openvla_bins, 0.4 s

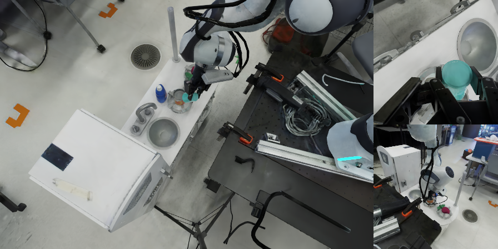R 32 -124 991, -24 69 68, -81 24 -54, 40. Camera 1060, 0 -28 -96

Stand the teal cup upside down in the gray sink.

115 148 115 116 165 170 0
